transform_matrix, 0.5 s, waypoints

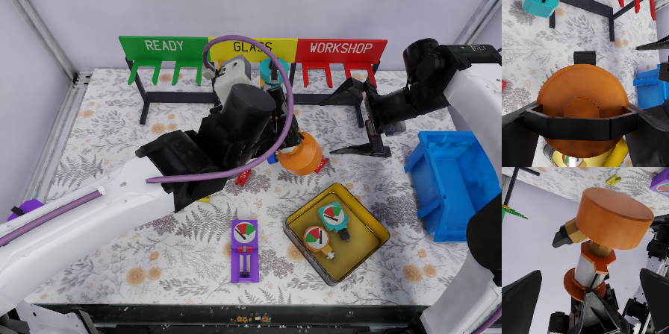R 386 -155 224, 10 70 -71, -92 -20 -33, 97. L 358 -35 251, 82 -34 -46, -5 -85 53, 77. Camera 14 7 708, 50 0 -87, 1 -100 1
right matrix: 0.368 -0.924 0.100 0.386 -0.686 -0.197 0.700 -0.155 -0.628 -0.326 -0.707 0.224; gripper: 0.097
left matrix: 0.570 -0.052 0.820 0.358 0.407 -0.849 -0.337 -0.035 0.714 0.525 -0.463 0.251; gripper: 0.077

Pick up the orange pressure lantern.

right matrix: 0.157 -0.985 0.069 0.368 -0.578 -0.035 0.815 -0.153 -0.801 -0.168 -0.575 0.207; gripper: 0.099
left matrix: 0.554 -0.074 0.829 0.361 0.421 -0.835 -0.356 -0.040 0.718 0.546 -0.432 0.260; gripper: 0.035
